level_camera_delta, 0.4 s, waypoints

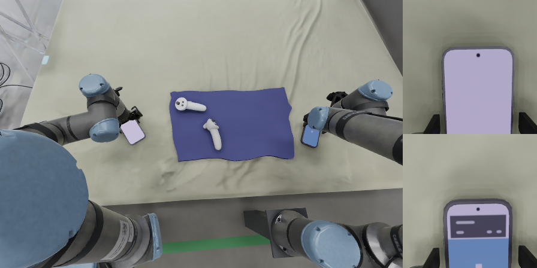R 555 742 313, 0 100 0, 91 0 -40, 87. L -301 743 310, -1 100 0, 82 1 58, 87. Camera 756, 3 94 35, 100 -4 0

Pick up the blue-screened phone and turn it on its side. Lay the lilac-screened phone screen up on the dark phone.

R500506500500499500460 L500507500500500500460
